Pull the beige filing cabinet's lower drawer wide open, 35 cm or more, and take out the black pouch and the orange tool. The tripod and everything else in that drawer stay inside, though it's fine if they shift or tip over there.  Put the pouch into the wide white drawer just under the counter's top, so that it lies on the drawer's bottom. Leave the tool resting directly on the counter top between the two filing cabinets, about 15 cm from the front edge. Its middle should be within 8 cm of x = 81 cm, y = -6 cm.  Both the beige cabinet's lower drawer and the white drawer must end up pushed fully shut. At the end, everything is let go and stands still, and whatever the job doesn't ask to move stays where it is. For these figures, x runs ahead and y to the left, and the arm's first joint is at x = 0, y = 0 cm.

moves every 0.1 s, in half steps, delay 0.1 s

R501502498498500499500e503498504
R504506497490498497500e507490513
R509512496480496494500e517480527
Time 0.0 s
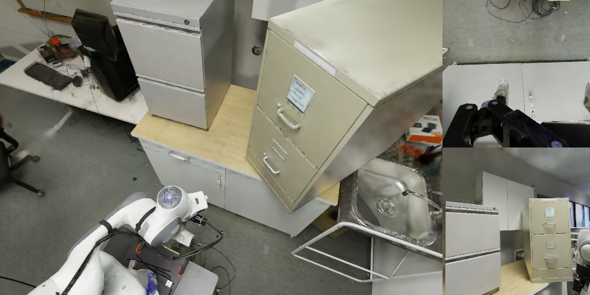C555 R465740327506599513410500544087e384651230

R517518493467492489500e529468547
R526520493455490483500e544458571
R536518501444488477500e557448594
R544518510436484471500e569444618
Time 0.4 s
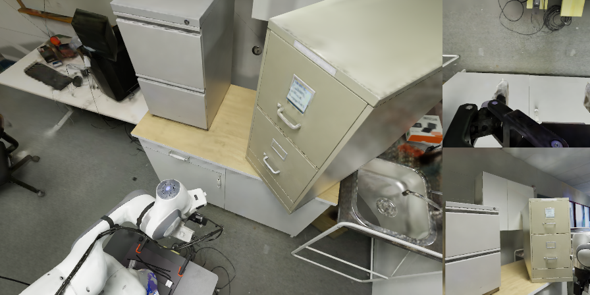C555 R467744325513599496408514537087e388647236

R552516525430480465500e577444641
R558514544428476460500e585450660
R561514569430472454500e591460679
R559516597432466448500e591474695
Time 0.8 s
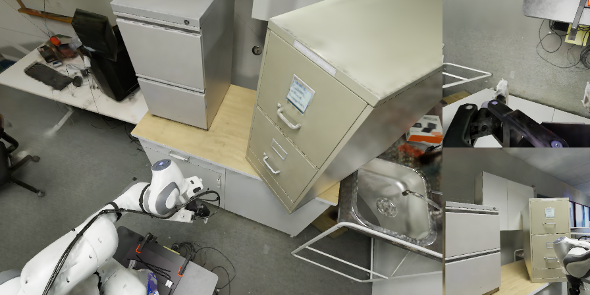C555 R473746327535588467410541515087e397641254

R552520629437460444500e589492708
R536528662445454441500e585514715
R515538694457448441500e579534718
R490552719470444441500e569556715
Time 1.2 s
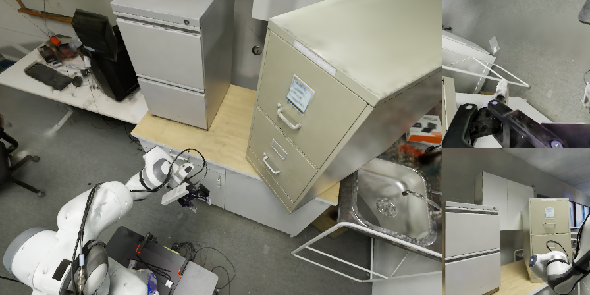C555 R478750346568561458428565478087e407641280

R461568735482440445500e559576710
R430582743494440452500e550594701
R399596743505440460500e538608690
R422572673509460475500e526586634
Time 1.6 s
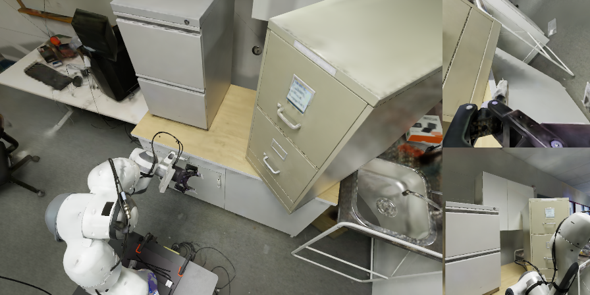C555 R469760380591537483459578452087e414650306

R407576663515462481500e519592621
R389576663523458483500e513600613
R359582672528454485500e506612612
R335592662532456492500e498622610
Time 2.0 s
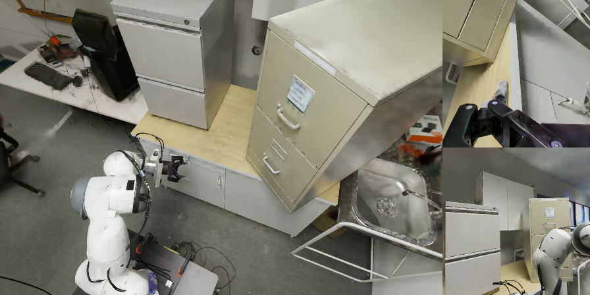C555 R452772404595530509479584451087e416663324

R331594639533462497500e494624601
R343586616535468503500e494620585
R366572594533476506500e493608569
R393556574528482506500e495592552
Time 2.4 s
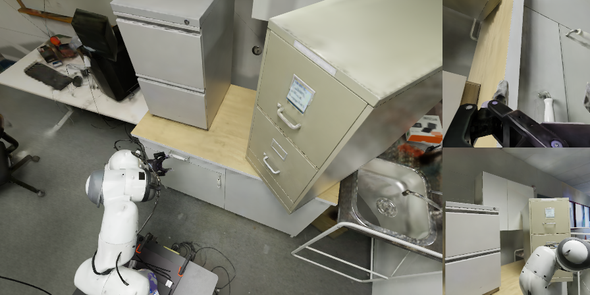C555 R425786422590527534488591461087e414678336

R420538557524488506500e496572538
R449522541518494505500e498550526
R474508527512498502500e499530515
R491496518509500500500
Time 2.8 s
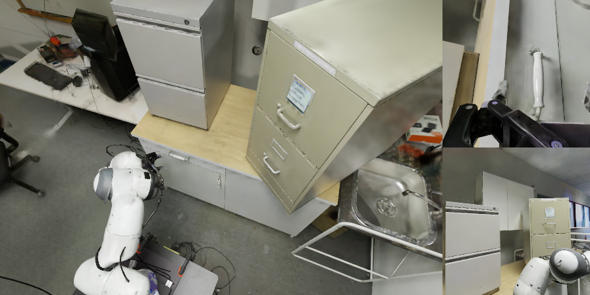C555 R415792428587527542487594467087e414686341

R498490512507502499500
R499488511505500498500
R498490508
R498490508
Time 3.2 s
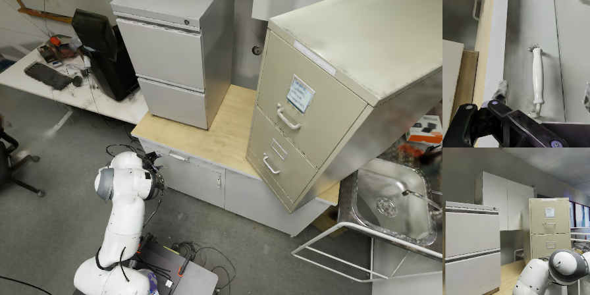C555 R415792429587526542487594468087e414688342

R499492506
R498496504
hold
hold
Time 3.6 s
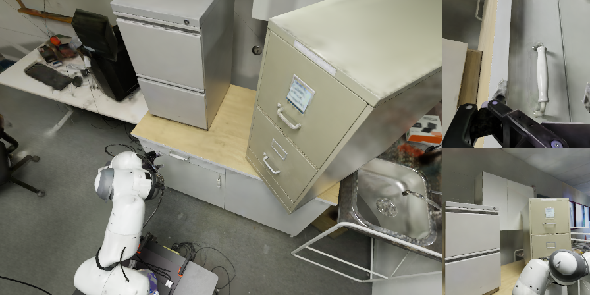C555 R415791430587525542488594470087e414688342

hold
hold
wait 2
R516508508500500500460
R530516516500500500460
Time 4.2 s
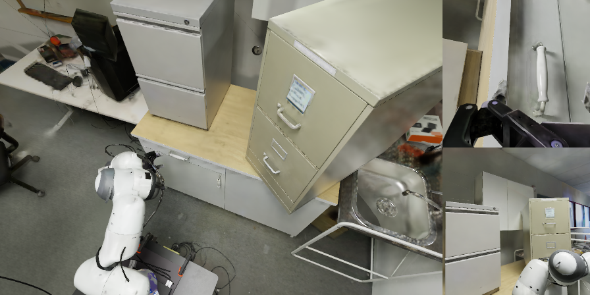C555 R415791430587525542488595470084e414689342

R554530526500502500460
R573542534499500502463
R559538529499500502474
R555536529496498503484
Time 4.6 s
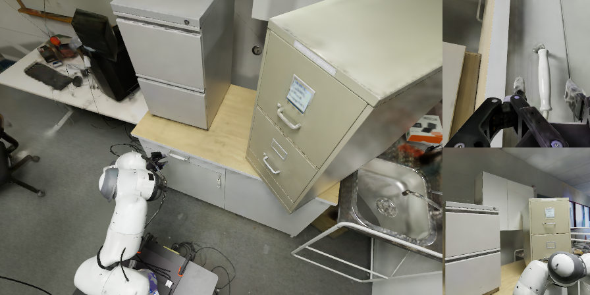C555 R423794433588524541488595471042e417691343

R546530529496498503494
R543524530
R543522530
R531516523496496500463
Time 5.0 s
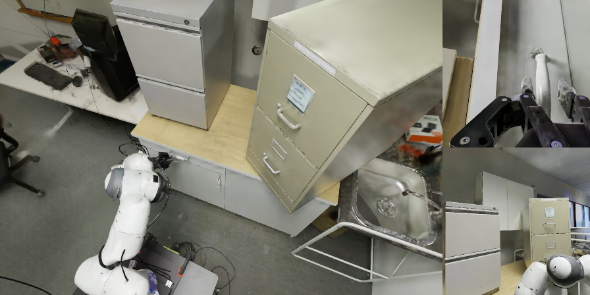C555 R430797436588524541487595472036e419694343

R518512517496496500463
R505508512496496500467
R500506509495496502478
R500502509496496500488
